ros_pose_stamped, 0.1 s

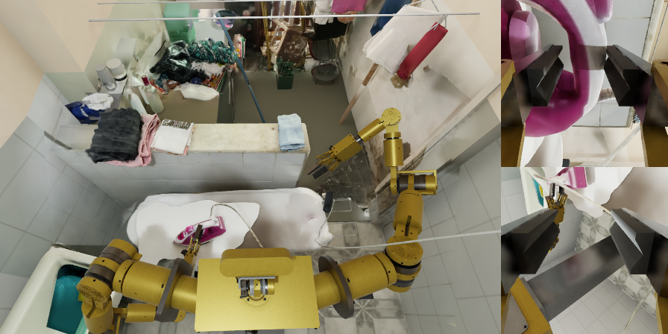R 425 -264 411, -30 71 -64, 3 -66 -75, 44. L 281 257 122, 97 -25 -3, 3 -3 100, 37. Camera -116 15 1458, 48 -1 -87, -3 -100 0
right_pose: {position: {x: 0.4251, y: -0.2642, z: 0.4108}, orientation: {x: -0.901, y: -0.075, z: 0.132, w: 0.406}}
right_gripper: {position: 0.0441}
left_pose: {position: {x: 0.2809, y: 0.2568, z: 0.1215}, orientation: {x: 0.573, y: 0.434, z: 0.433, w: 0.544}}
left_gripper: {position: 0.0367}

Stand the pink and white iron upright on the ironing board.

right_pose: {position: {x: 0.4252, y: -0.2629, z: 0.4126}, orientation: {x: -0.901, y: -0.075, z: 0.131, w: 0.406}}
right_gripper: {position: 0.0458}
left_pose: {position: {x: 0.2811, y: 0.2562, z: 0.1329}, orientation: {x: 0.573, y: 0.434, z: 0.433, w: 0.543}}
left_gripper: {position: 0.0000}
